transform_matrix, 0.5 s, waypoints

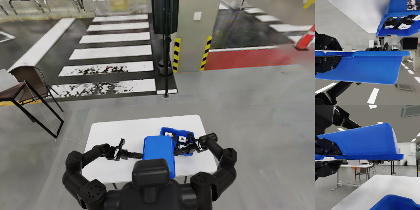R 333 -180 200, -24 97 -1, 1 -1 -100, 11. L 329 77 202, -17 -99 0, -1 0 100, 10. Camera -94 -43 1268, 66 -2 -75, -6 -100 -2
right matrix: 0.970 0.005 -0.243 0.333 0.243 -0.006 0.970 -0.180 0.003 -1.000 -0.007 0.200; gripper: 0.011
left matrix: 0.986 -0.006 -0.167 0.329 -0.167 -0.001 -0.986 0.077 0.005 1.000 -0.002 0.202; gripper: 0.010

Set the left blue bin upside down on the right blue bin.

right matrix: 0.970 -0.003 -0.243 0.332 0.243 -0.005 0.970 -0.179 -0.004 -1.000 -0.004 0.200; gripper: 0.000
left matrix: 0.987 -0.001 -0.161 0.330 -0.161 0.000 -0.987 0.075 0.001 1.000 0.000 0.202; gripper: 0.046
